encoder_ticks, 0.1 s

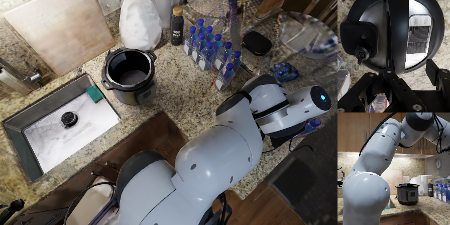R joints -4 28 -22 -94 26 118 -90, 644 -225 309, 12 17 -98, -80 60 1, 48. Camera 235 -37 1068, 35 18 -92, 45 -89 0
2001,2364,1793,976,2344,3395,1027,48

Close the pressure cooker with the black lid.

1987,2417,1811,985,2366,3443,1005,65
